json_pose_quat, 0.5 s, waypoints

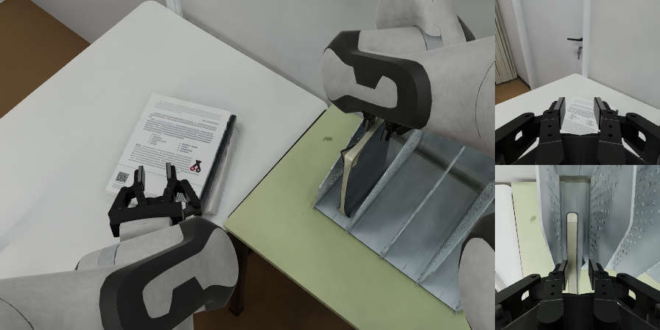R 537 -276 225, -3 -4 -100, -71 -70 5, 26. L 460 103 264, 96 3 -27, 3 -100 0, 35. Camera 50 4 985, 50 -5 -87, -11 -99 0
{"right": {"position": [0.537, -0.276, 0.225], "rotation": [0.025, 0.922, -0.387, -0.006], "gripper": 0.026}, "left": {"position": [0.460, 0.103, 0.264], "rotation": [0.007, -0.797, -0.013, -0.604], "gripper": 0.035}}

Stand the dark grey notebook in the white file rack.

{"right": {"position": [0.533, -0.276, 0.320], "rotation": [0.028, 0.921, -0.389, -0.012]}}
